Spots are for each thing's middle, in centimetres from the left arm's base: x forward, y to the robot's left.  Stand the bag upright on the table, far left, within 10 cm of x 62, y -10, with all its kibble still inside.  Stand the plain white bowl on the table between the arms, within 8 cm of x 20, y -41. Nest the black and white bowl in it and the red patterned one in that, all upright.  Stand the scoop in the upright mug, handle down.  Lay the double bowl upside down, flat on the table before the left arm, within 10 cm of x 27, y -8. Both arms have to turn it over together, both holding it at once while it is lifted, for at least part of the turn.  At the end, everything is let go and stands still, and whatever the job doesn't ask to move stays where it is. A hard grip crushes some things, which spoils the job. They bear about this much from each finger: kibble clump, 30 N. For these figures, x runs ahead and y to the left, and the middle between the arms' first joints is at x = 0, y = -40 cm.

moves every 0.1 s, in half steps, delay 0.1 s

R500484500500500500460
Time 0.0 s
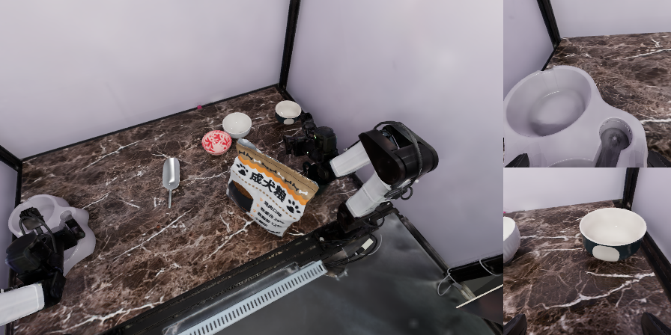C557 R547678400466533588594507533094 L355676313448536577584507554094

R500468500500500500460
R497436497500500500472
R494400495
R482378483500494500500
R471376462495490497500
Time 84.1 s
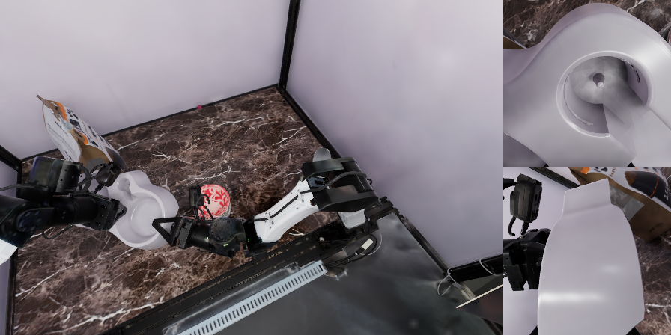C557 R444650301406499534515590541051 L418646312515588544595498470045

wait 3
R501494503511500496490 L501494503508500497490
R502488505519500493490 L505488504516500494490
R507478510534498489490 L507476508531498490490
R509468513547498484490 L509468509544498485490
R513454519560496479490 L512456512558496478490
R518446524569496474490 L516446518566494475490
R522438530579496472490 L519440526576496473490
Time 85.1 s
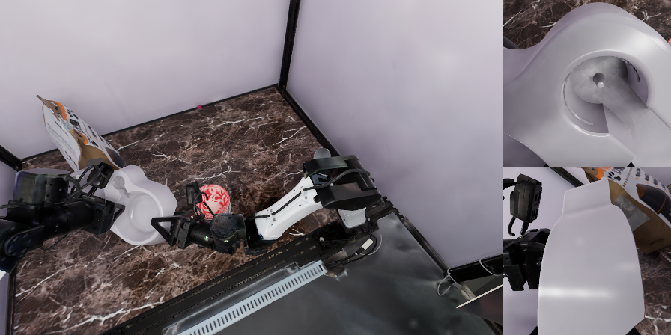C557 R445646304405497532519576562051 L418641312519574564596499472045

R524434533584496470490 L523434532581496471490
R526432534590496471490 L526430534588496472490
R528428535592496472490 L526426534589496473490
R528426535596496474490 L526422534593496475490
R526424534595496475490 L524420533593496475490
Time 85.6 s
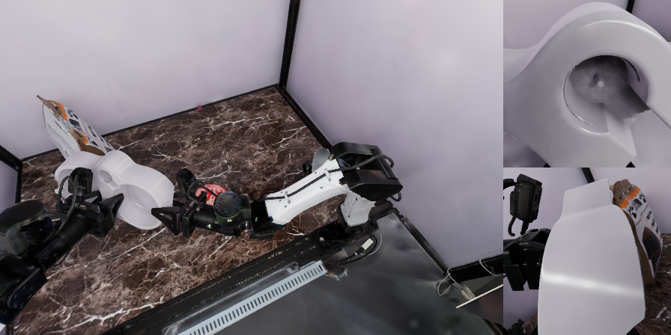C557 R448635311404498527525534591051 L420631317525531592597497474044

R523424531592494476490 L522418530590496477490
R521424525589494479490 L520416524587494478490
R518426519581494482490 L517418516582494480490
R517430512576492484490 L515422507576494482490
R513438506560492488490 L511430496566496486490
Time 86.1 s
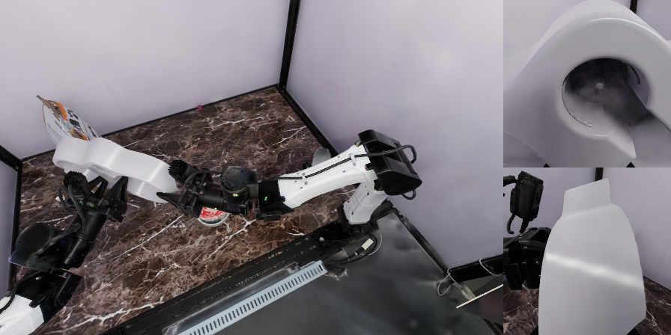C557 R452624320403499526526484595051 L424622325524486596597497475044

R511444501550492492490 L508436488558496489490
R508458493533492495490 L505450480543498493490
R506472487521492498490 L504466478528498495490
R504482486509492500490 L502476477519498498490
R504488486504492500490 L504484478512500499490
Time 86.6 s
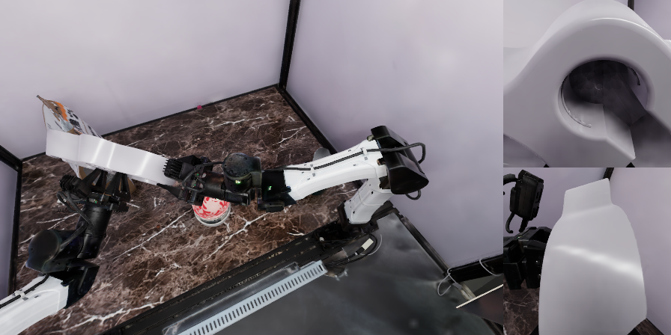C557 R453617322403497524523464590051 L424615326522465591597498476044

R506490487502494501490 L505488480510500498490
R505494489500494500490 L504490482510500498490
R505494489 L503490484507500499490
R504494491 L503490488507502499490
R505494494 L502492490504502500490
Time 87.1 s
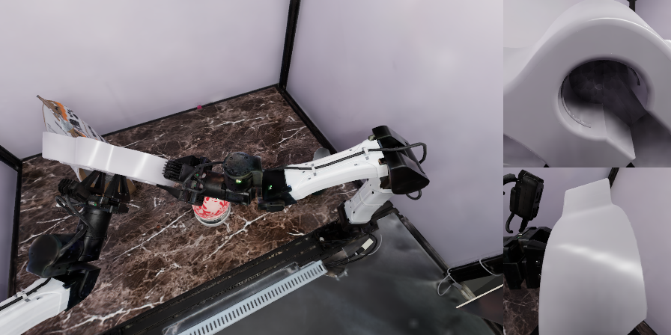C557 R453617321403497522522462590051 L424615324520463591598498478044

R504494495 L503492493504504500490
R503494497 L503492495
R503494497 L503490495
R503496497 L502490496
R502496496 L502492496
